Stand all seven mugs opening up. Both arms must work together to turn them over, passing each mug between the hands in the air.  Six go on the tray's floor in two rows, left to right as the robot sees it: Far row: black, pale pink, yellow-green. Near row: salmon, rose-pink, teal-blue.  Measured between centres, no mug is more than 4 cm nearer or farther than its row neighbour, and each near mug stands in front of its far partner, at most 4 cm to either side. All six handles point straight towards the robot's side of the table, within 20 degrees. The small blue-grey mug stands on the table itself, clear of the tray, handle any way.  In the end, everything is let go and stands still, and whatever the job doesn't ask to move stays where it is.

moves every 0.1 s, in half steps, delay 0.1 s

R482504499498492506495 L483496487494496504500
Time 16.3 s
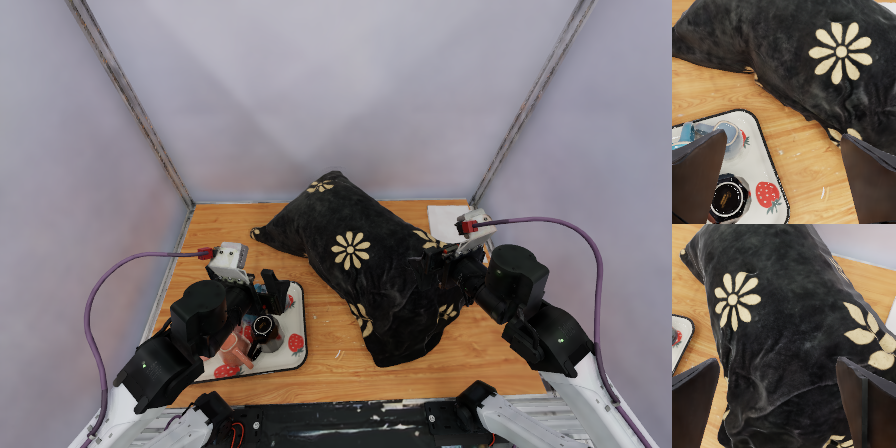C552 R547633335461528588592503540085 L463642325531529590594476475086

R464508498497486512495 L467492476487492509500
R440514499495476520500 L444484459479486515500
R418514499494468528500 L427466450477482517500
R426500500497472526500 L436472460481482513500
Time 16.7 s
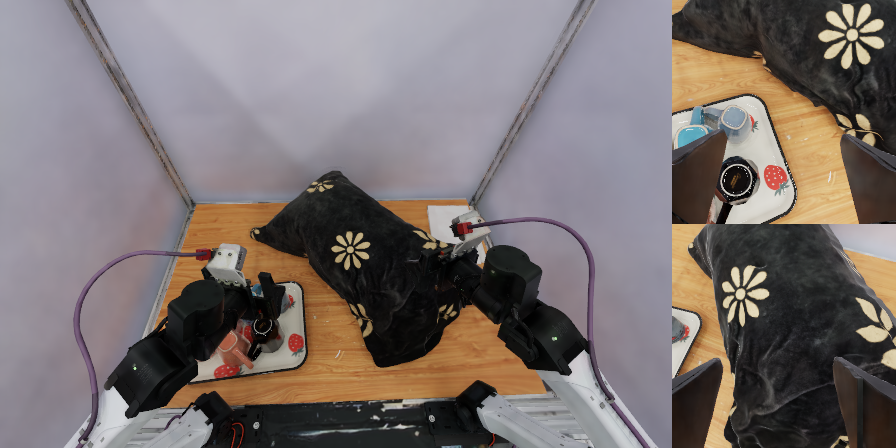C552 R543637335454530584589508545081 L459641321528538588596480478086

R420494500498470530500 L428486456475480517500
R414488497500468534500 L425496450469478520500
R428488498500472530500 L436494458473480519500
R422490496498470530500 L430490454475480519500
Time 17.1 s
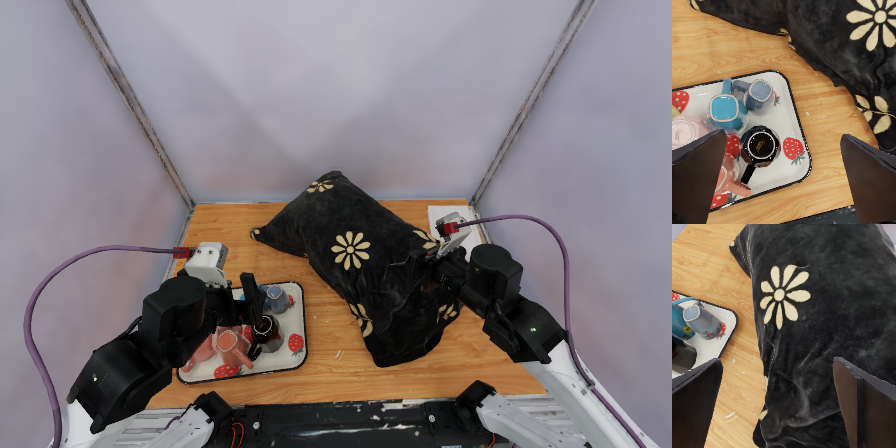C552 R532640335440527575580521556081 L449637314517550585598486488086

R416486495500468534500 L423494448471478520500
R428484496502472530500 L432492456477480517500
R422488494500468532500 L431486450475482519500
R418484493500466534500 L429490444471484520500
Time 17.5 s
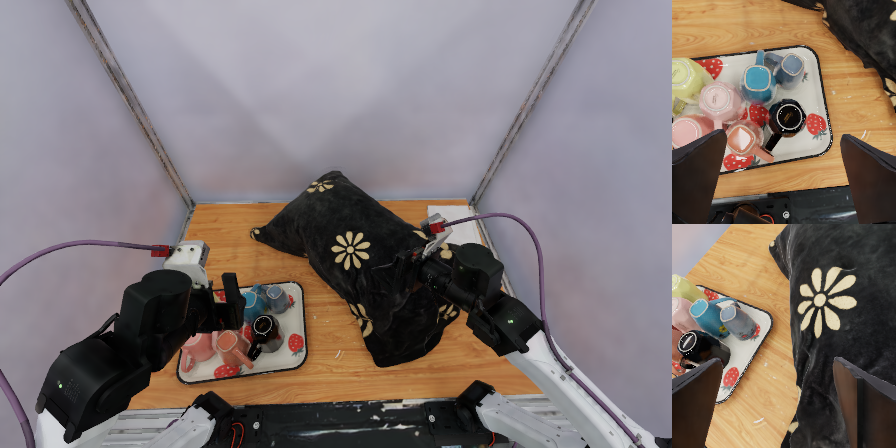C552 R524643335431524568572530562081 L441636309507559580600491498086

R430480494502472530500 L439490453475486519500
R426484492500470530500 L462496466483494513500
R430480490502472530500 L485506475487502509500
R432480490502472530500 L493502484494504506500
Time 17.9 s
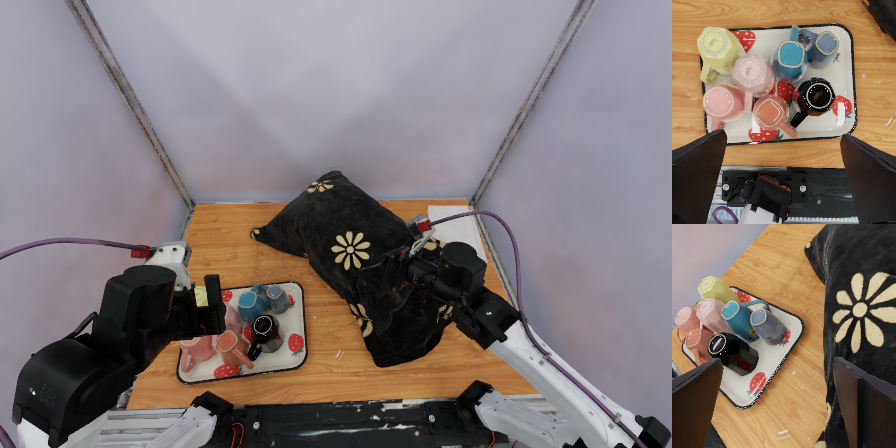C552 R514644335421517559560540569081 L434635304497567574600498506086

R448480491503478522500 L496496492
R456476492505480520500 L498492496
R462474492505482520500 L498492496
R462478490505482520500 L500492498
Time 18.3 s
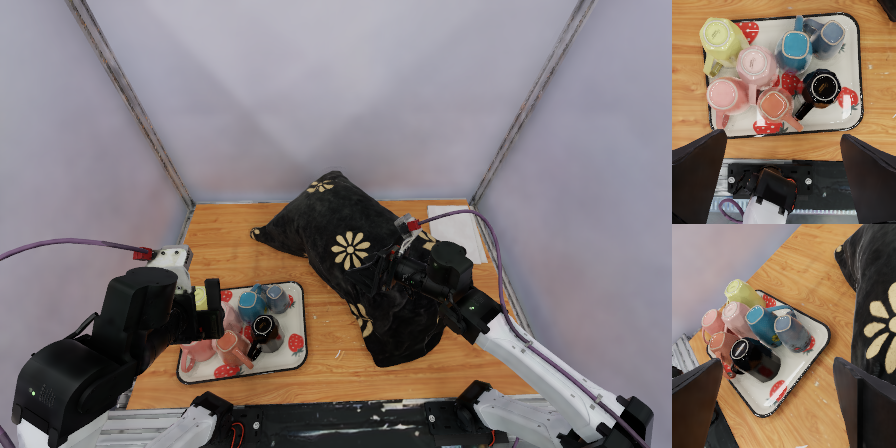C552 R508644335416511552551545573081 L433636303496568573600500506086

R464486490503482516500 L500494500
R468488490503484514500
R470484490503486514500
R470486490503486514500
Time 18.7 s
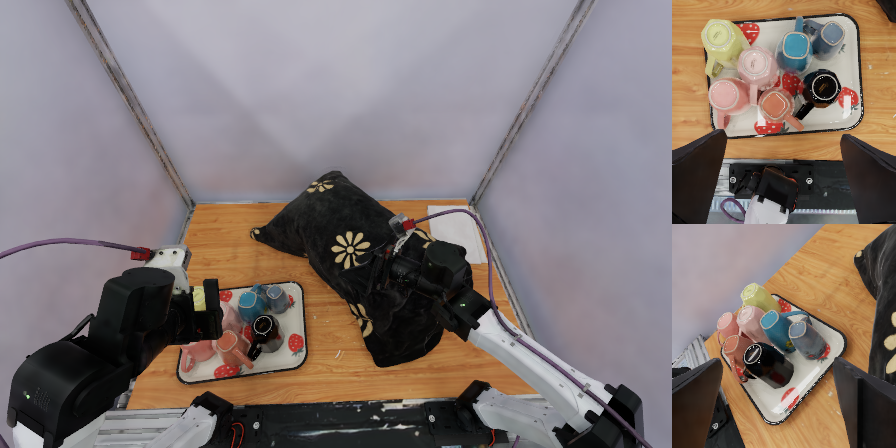C552 R505645335413508548545549575081 L433635303496568574600500505086

R472488490503486512500
R478488493460490532500
R486488493419494550500
R490486493382496566500
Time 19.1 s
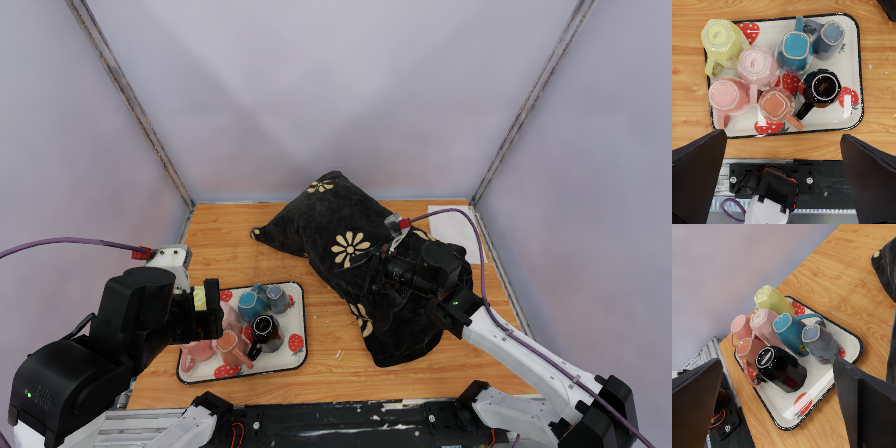C552 R501645333410505544537562569081 L433635303496568573600500505086

R496486496364498573500
R498482498355498578500
R498478496353498580500
R498474496395498560500
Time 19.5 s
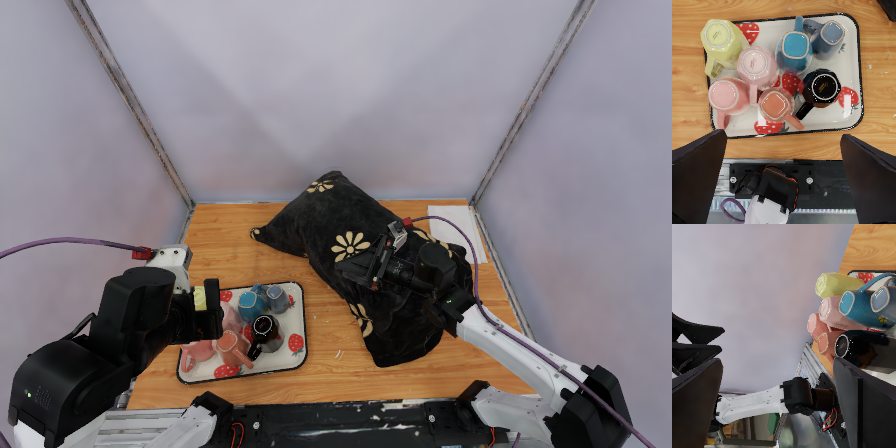C552 R500647333410506543511599510081 L433635303497568573600500505086

R500470500436498541500
R502468500471498524500
R502474500489498515500
R502480500497498510500
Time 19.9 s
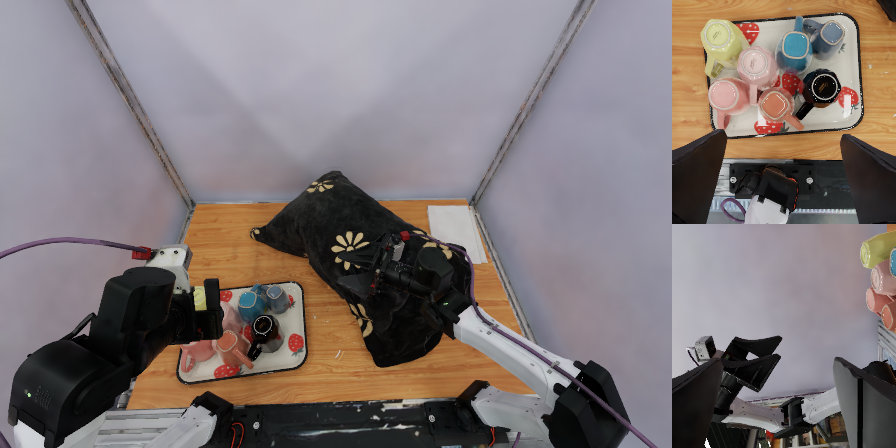C552 R500645333410505543497598482081 L433635303497568573600500505086

R502482500502498508500
R502488500504498506500
R502492502
hold
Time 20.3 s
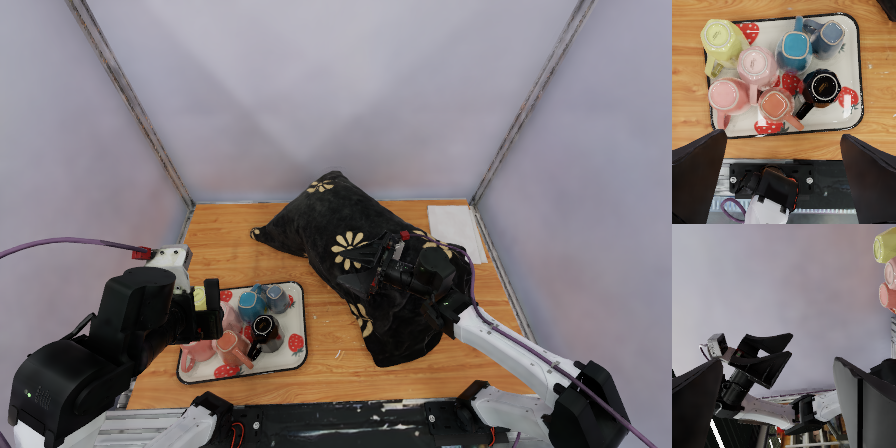C552 R500642333409501542492598482081 L433635303497568573600500505086

R500504502
R500506500
R500506500
R500506500
hold
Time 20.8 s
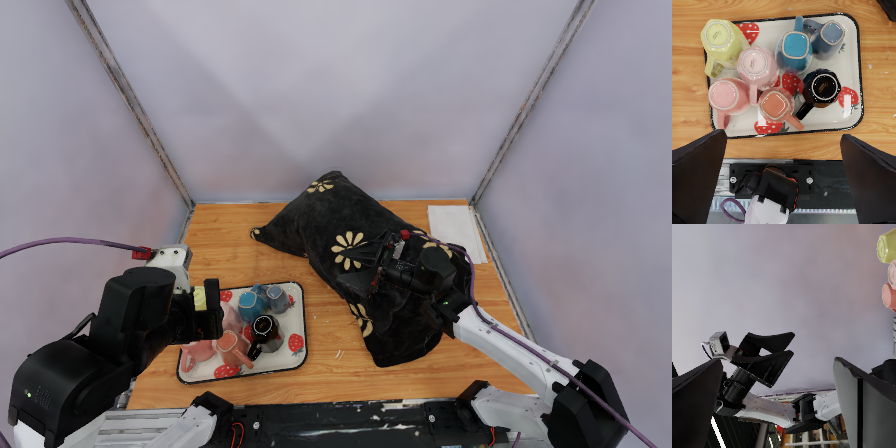C552 R500643333409501542492598482081 L433635303497568573600500505086

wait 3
L506516504492504502500
L512532509486510503500
L521558515474518507500
L531584522461526510500
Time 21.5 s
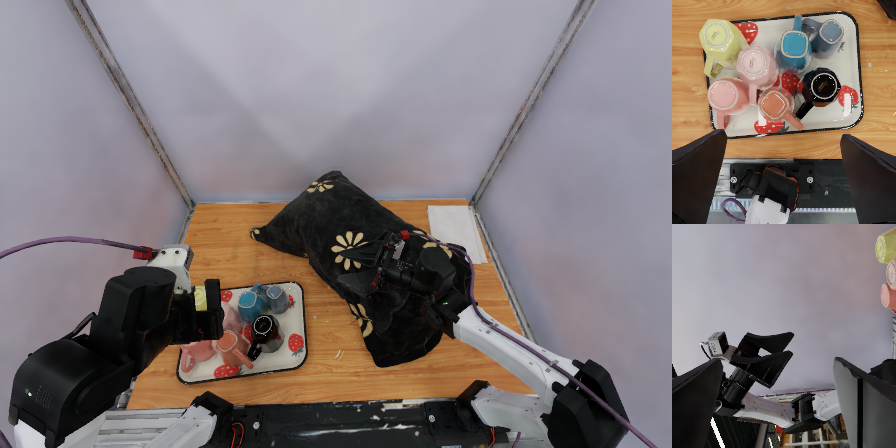C552 R500643333409501542493598482081 L434637303498570572600501502086

L537598528455530510500
L540600530453532509500
L539596526456534508500
L539592522458534506500
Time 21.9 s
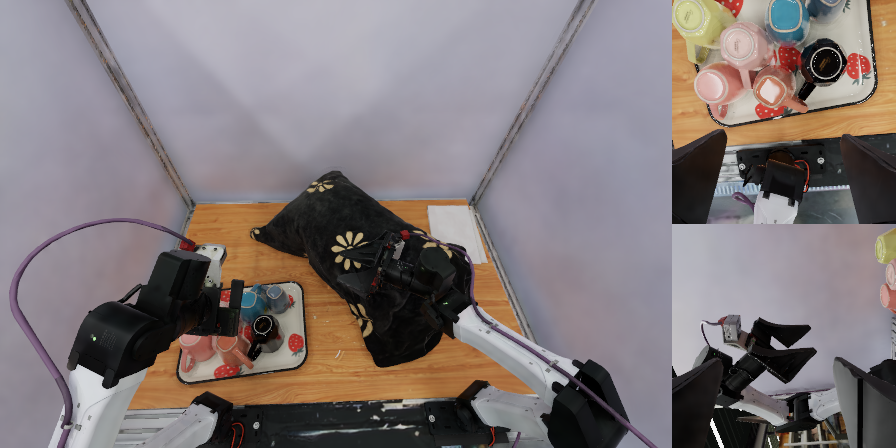C552 R500643333409501542493598483081 L439650308501584554599507488086

L537592520460534506500
L535594518458532506500
L535594516458532506500
L533594514458532506500
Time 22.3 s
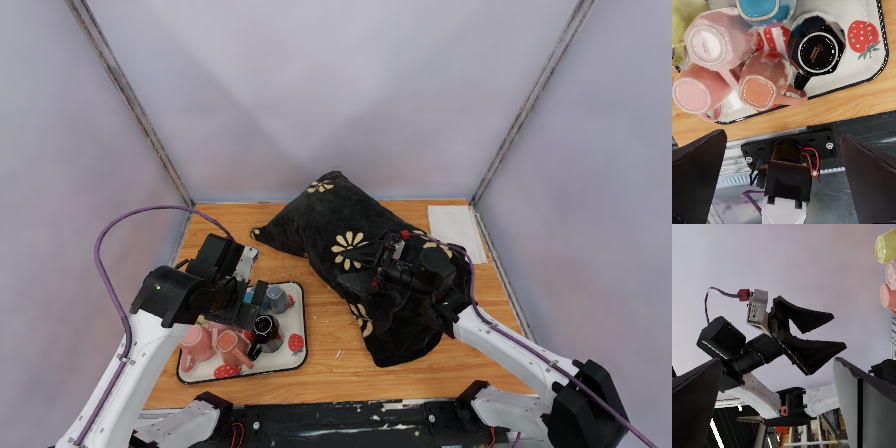C552 R500643333409501542493598483081 L443664313501594534596508474086

L526570507470526502500
L524564503470524502500
L522558499472522500500
L520560497470522502500
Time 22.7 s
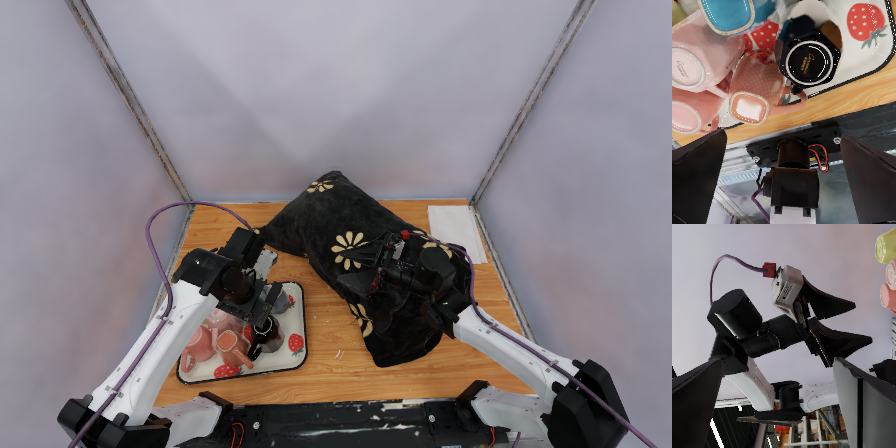C552 R500643333409501542493598483081 L447672316501598522592507463086

L516552493474518503500
L513544489478516501500
L511538485480514501500
L509538484478512501500
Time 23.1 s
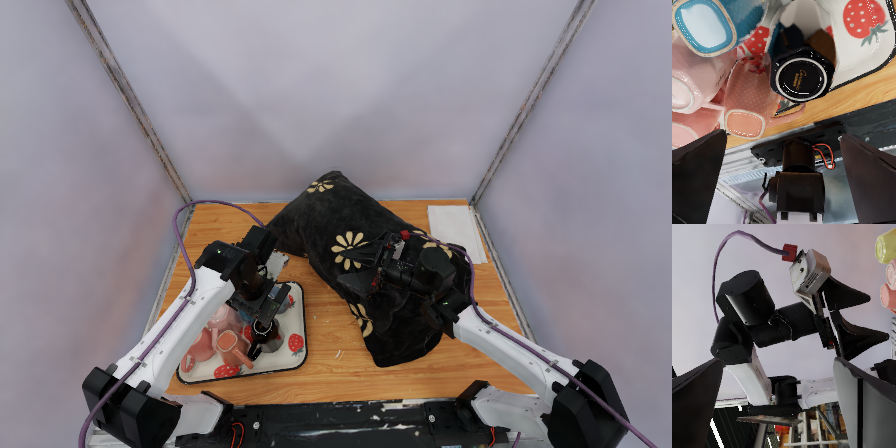C552 R500643333409501542493598483081 L449678318501599515590506456086

L507540484476512501500
L507538482478510501500
L505534480480510501500
L505534480480510501500
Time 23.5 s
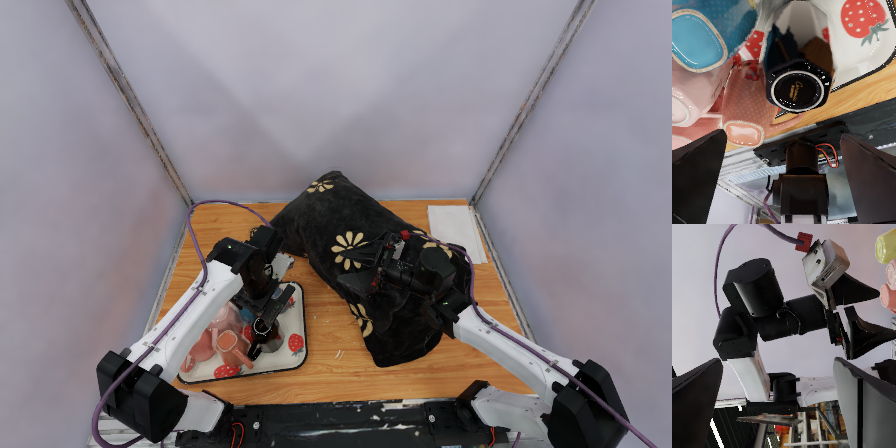C552 R500643333409501542493598483081 L451681319500600509588505452086

L505534480478508501500
L503530478480506501500
L501522476482506499500
L499516474486504499500
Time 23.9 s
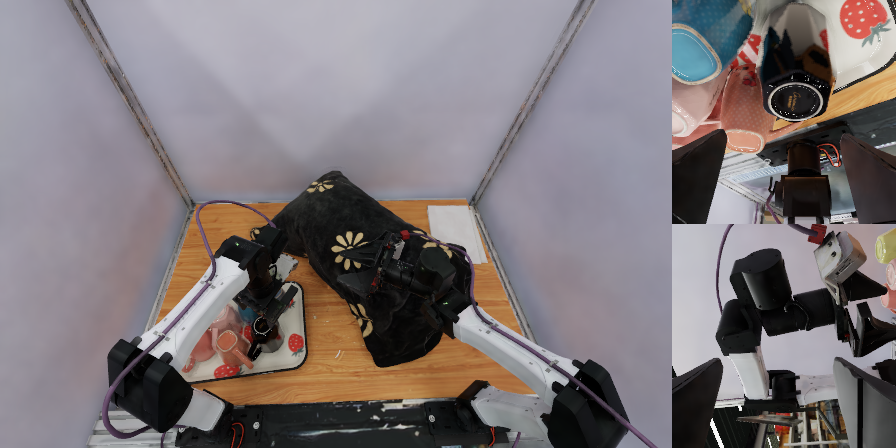C552 R500643333409501542493598483081 L451684320499600506587504450086

L499514474486504499500
L499514474486504499500
L499514474486504499500
L497512476488502499500
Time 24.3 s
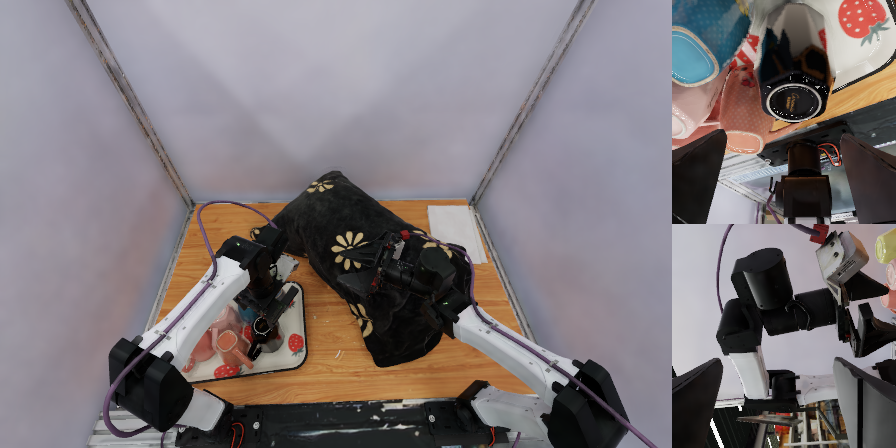C552 R500643333409501542493598483081 L451684319500600504586502449086

L499508482490502499500
L499504488
L498500492
L496500494
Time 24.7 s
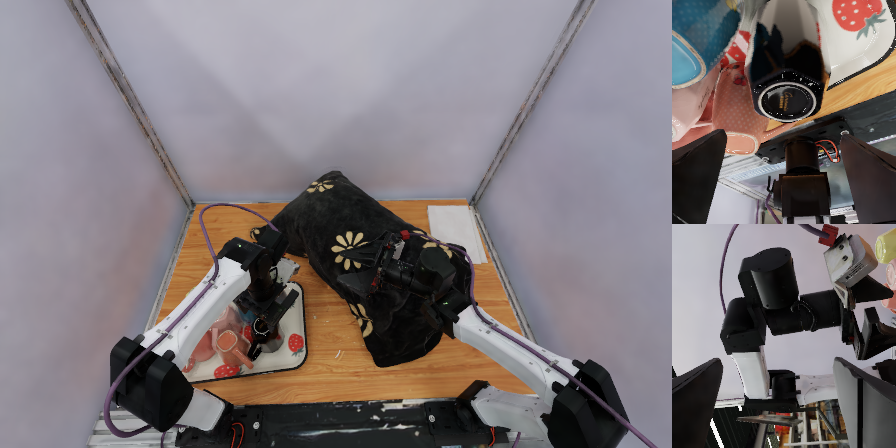C552 R500643333409501542493598483081 L452685318501600501586500448086

L496500496
hold
hold
hold
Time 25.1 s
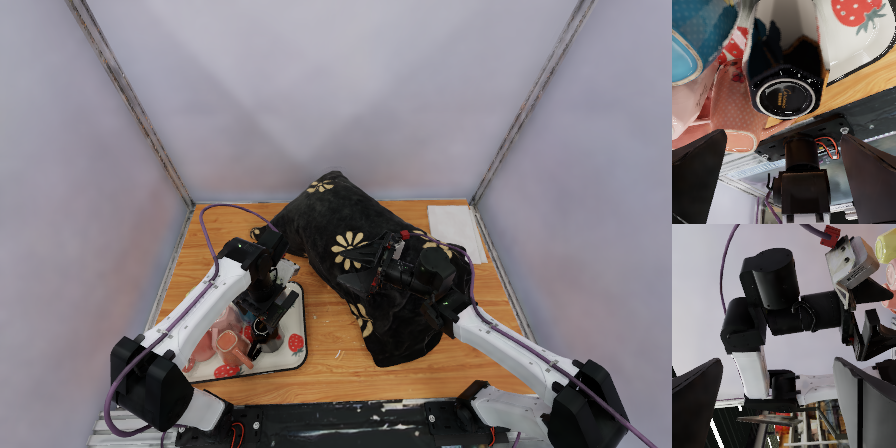C552 R500643333409501542493598483081 L452685317500600500585500448086

hold
L502528502
L504558502
L506574504
L509570513508498498500
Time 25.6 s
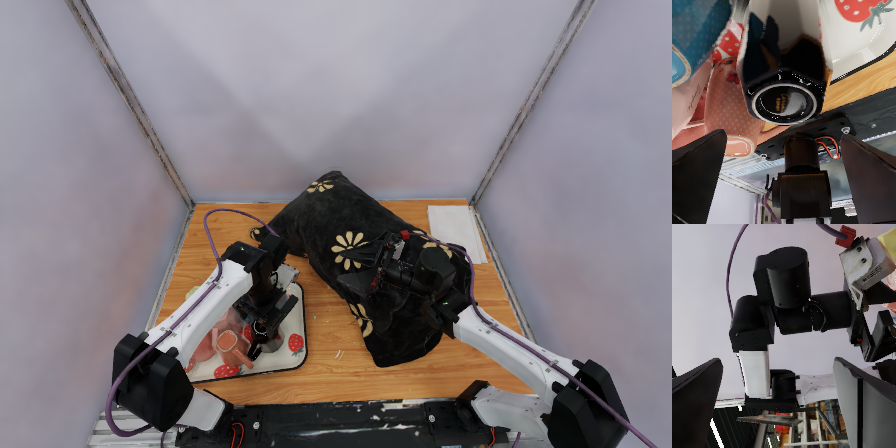C552 R500643333409501542493598483081 L450692314498600495585499448086

L515552525512498497500
L515540527514498495500
L513526527512498497500
L511518523510498497500
